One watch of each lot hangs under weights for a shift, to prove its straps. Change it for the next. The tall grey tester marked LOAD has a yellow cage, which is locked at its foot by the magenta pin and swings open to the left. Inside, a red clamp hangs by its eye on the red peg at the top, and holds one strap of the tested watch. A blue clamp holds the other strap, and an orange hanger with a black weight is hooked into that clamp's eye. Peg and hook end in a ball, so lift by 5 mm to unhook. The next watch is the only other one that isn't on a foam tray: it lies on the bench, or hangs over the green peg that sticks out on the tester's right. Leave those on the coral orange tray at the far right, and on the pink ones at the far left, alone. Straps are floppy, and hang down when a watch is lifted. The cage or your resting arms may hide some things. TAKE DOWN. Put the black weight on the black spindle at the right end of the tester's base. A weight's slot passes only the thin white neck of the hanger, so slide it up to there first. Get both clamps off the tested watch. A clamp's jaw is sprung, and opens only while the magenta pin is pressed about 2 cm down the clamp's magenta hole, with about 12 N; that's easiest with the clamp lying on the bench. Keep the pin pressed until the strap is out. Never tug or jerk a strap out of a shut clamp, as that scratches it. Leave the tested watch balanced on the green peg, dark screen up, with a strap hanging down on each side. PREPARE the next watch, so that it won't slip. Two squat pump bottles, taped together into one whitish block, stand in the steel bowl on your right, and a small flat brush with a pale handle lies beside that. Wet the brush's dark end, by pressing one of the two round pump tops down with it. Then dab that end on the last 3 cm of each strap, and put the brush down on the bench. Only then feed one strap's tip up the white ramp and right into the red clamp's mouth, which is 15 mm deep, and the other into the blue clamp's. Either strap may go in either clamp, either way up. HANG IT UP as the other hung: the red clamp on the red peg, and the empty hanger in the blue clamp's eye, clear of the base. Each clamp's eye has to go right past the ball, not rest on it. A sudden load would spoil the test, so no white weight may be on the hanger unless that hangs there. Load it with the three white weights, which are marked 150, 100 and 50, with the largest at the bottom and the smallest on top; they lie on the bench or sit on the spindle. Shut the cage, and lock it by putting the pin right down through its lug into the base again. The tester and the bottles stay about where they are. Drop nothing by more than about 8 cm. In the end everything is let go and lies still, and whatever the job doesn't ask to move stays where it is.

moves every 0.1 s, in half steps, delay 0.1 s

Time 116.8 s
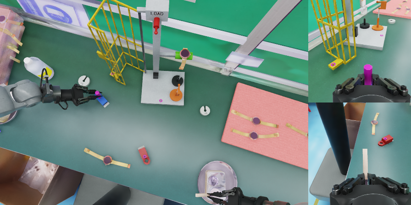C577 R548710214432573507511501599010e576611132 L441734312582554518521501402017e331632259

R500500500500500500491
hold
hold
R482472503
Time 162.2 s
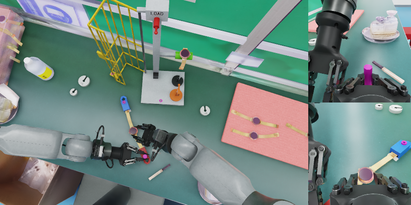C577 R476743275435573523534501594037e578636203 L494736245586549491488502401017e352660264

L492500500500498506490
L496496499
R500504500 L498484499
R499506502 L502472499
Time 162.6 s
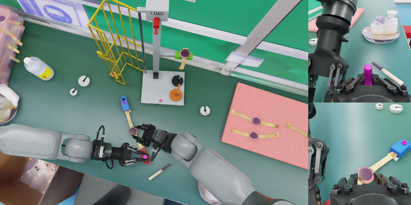C577 R476744275435573522534501594037e578636203 L494734244585552491489501401017e351659264

R500506506 L476462504
R500504508 L450458507
R502502508 L453476509e450476476
R509502510 L454496529501496504490e457484472
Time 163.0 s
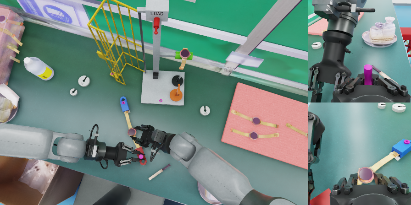C577 R475745274435573521533502594037e578637204 L490726245585551491489501401017e346654263

R506500509 L449504547501492504490
R506500509 L439508564501490504490
R503500503 L456512553504492505490
L459514569505488505490
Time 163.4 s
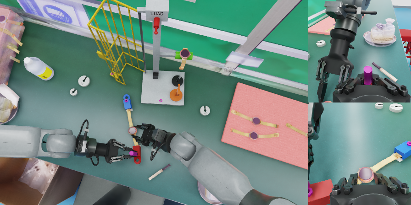C577 R475745276436573523535501594037e578637204 L482724248586550490490498401017e338650258

R500500494 L453514585505486505490
R499504488500500500469 L445512602507484504490
R495506483499498502485 L462508587507486504490
R500500500500500500500 L500500500500500500490
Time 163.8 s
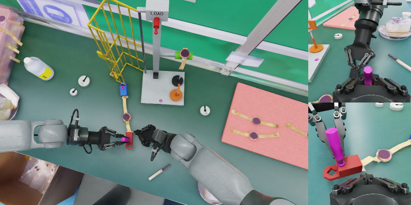C577 R476746275436573523534501594000e578637204 L474726261585553498498501400017e334646256

R500500500500500500500 L500500500500500500490
R496496499 L495500505
R496496501 L494502508
R499498502
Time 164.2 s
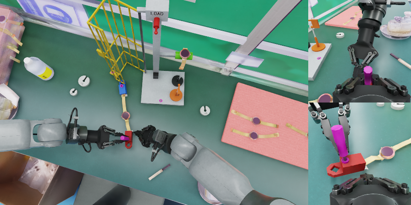C577 R476746274436573522534502594000e578637204 L473727263585553499499501400017e333645255

R499498502
R497496503
R499498502
R515474496502496499540
R534452489501494498540
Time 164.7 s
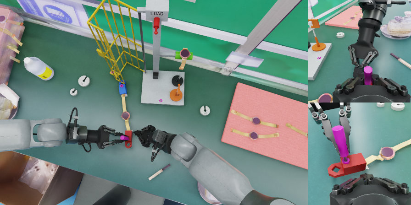C577 R476745274435573521533502594004e578636203 L473727263585553499499501400017e333645255

R542446493501496498540
R521458501503484495523 L505510495500500508490
R499468504502472493510 L509522487500502516490
R481474514504468491500 L516522481500504516490
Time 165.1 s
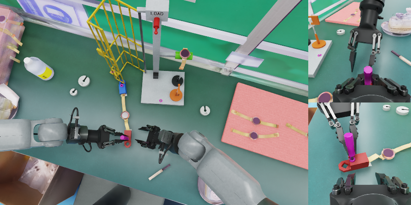C577 R481738271435574517527501596047e581631199 L473728263583556500499501400017e333646256

R474478518504466491500 L515524479500504516490
R469482515504466491500 L515526477499504519490
R469484517504466491500 L515526477499504519490
R468484513504466491500 L512514459501508510490
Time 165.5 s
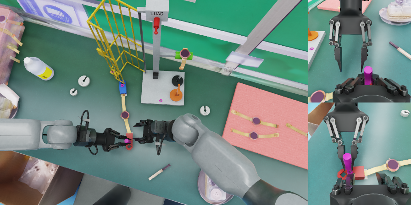C577 R476733273438579501500499600049e576628211 L475734260574568498497500400017e340649261

R469484515504466491500 L507504442499512502490
R468482513504464491500 L502502431498516501490
R467484515504464491500 L501500429498516501490
R467484515504466491500 L488500433498514501490
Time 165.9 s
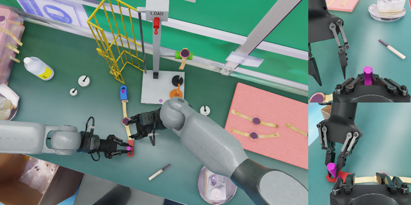C577 R471730274445583487476499597049e569625224 L477735251571570493489501401017e342650262

R466484513504466491500 L474500436498514501490
R468484513504466491500 L452502459498510501490
R468484513502466491500 L439502481498506501490
R478490510503480495500 L432502502
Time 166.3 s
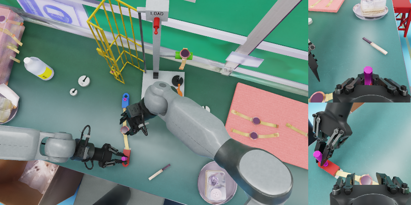C577 R466728275454586478456500590049e560622234 L472734242571569487482500402017e339648261

R488496509501494498500 L436500509
L435502513
L436502517501498502490e454472452
L437502521501496502490e457474449
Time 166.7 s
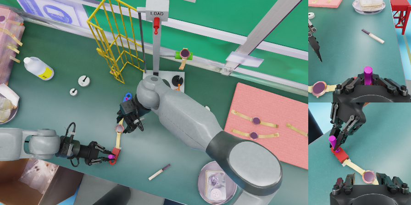C577 R464727277458587474448501585049e555621239 L458734244571569486481500402017e330640254

L440502523500494500490
L441502526500492500490
L445504525501492502490
L461504517
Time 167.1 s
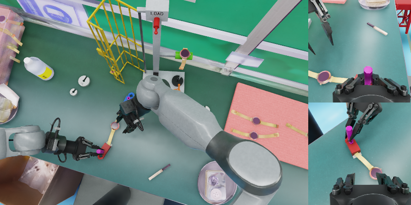C577 R463727277458587474448501585049e555621239 L446734249571569489485500401017e322634244

L471504514500496500490
L473502516
L473504514
L480502510501498502490
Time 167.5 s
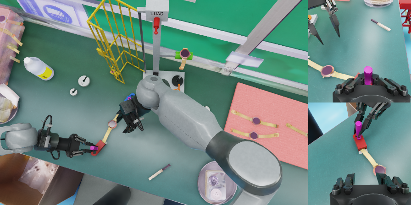C577 R463727277458587474448501585049e555621239 L439734253572569491488500401017e318631240

L484502509
L487502506
L489502505
L489502505
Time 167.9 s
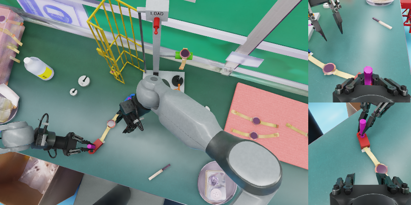C577 R463727277458587474448501585049e555621239 L436734254572569492489500401017e318629238

L489500505
L487500506
L491502505
L494504502
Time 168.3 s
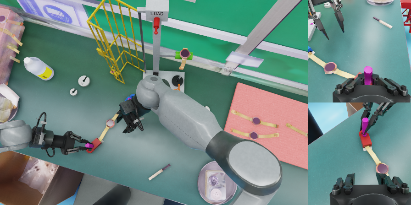C577 R463727277458587474448501585049e555621239 L434734255571569492489500401017e317628237

hold
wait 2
R484514500498510507506 L493502489
R469526500495522514506 L488502478
R467538494494528516505 L485502469
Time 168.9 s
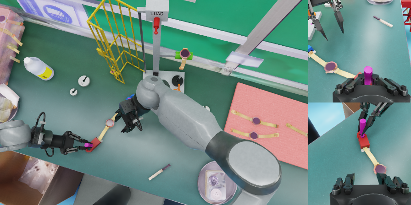C577 R462727278456586475450499587051e555621239 L434734256571570493489501401017e317628237

R471538493492528517500 L486502462
R471534491492524515500 L489500466
R476530494493520512500 L492500471
R482524496494518510500 L494500477
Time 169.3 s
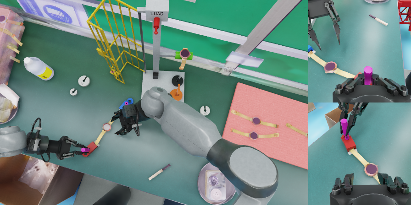C577 R454734278441579482469499595056e558631235 L430734250571570493489501401017e315626233

R493516498497510505500 L495500483
R495512497497508505500 L499500488
R489510499499510504500 L502500493
R491514496497510505500 L502502493
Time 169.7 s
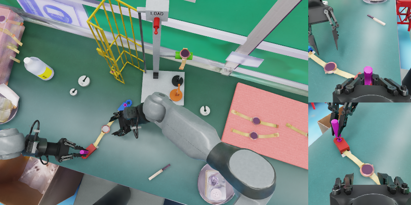C577 R451737278437576486477499597056e559635233 L429734248571570493489501401017e314625232

R492510494497506505500 L500502494
R493510498499506504500 L500500494
R494508500499506504500
R493510498497506505500
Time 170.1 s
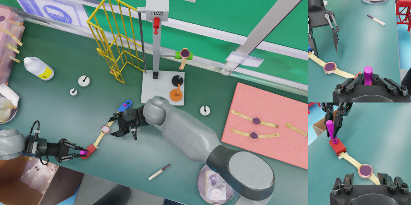C577 R450739278434574488482500598056e559637232 L430734248571570492489501401017e314625232

R495508497499506502500
R499506498
hold
hold
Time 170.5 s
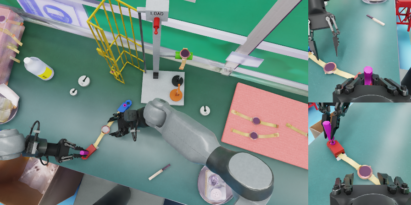C577 R449740278432573490485500599056e559639232 L430734248571570492489501401017e314625232

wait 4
R489510499 L498508501
R477520500 L498514501
R481518497 L497512503
R482516496 L495510504
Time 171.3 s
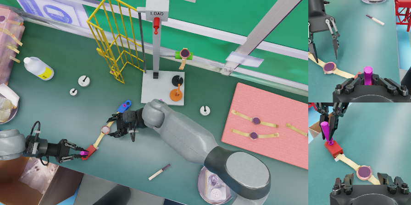C577 R446742277432573490485500599056e558640232 L430735247572569492488500401017e315625232

R485518500 L492512502
R483518498500500500500 L490514503
R487514497 L490514503
R493508498 L490518503
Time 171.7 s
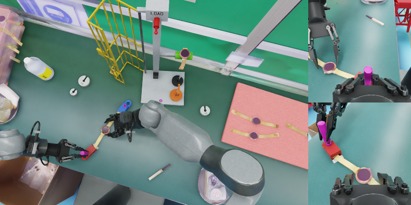C577 R444745277432572490486500599056e556642233 L430736247572569492488501401017e315625233

L488522501
L488522501
L488522501
L488522501
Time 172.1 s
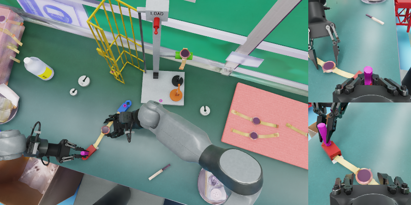C577 R443745277432572490486500599056e556643234 L430737247573568492488501401017e315626233

L486526502
L486526502
L484524502500498506490
L484524502500496506490
